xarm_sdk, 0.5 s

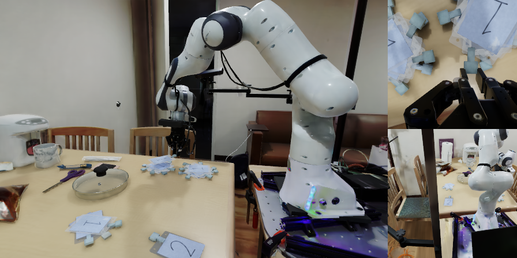R 501 -331 57, 5 16 -99, 95 -33 -1, 20. Camera 257 609 417, 16 -96 -23, -99 -16 1
arm.set_servo_cartesian([500.6, -331.4, 57.1, -179.6, -9.4, 71.0])
arm.set_gripper_position(197)

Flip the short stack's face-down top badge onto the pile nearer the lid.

arm.set_servo_cartesian([504.4, -331.0, 39.4, -178.3, -10.7, 68.7])
arm.set_gripper_position(4)
